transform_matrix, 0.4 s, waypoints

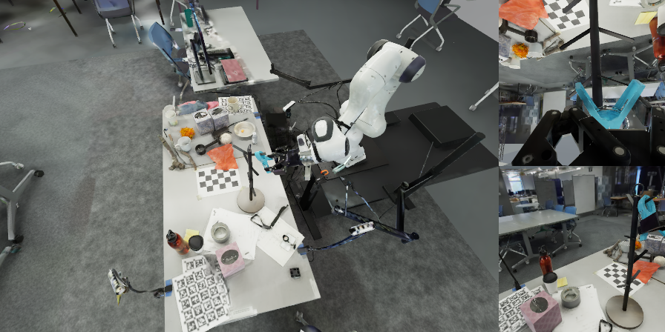R 568 135 439, 76 -38 -54, 44 90 0, 65. Camera 811 676 1298, -15 -53 -83, -96 28 0
matrix: -0.481 0.443 0.757 0.568 0.235 0.897 -0.375 0.135 -0.845 -0.003 -0.535 0.439; gripper: 0.065

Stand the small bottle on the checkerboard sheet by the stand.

matrix: -0.483 0.446 0.754 0.568 0.240 0.895 -0.377 0.133 -0.842 -0.001 -0.539 0.441; gripper: 0.087
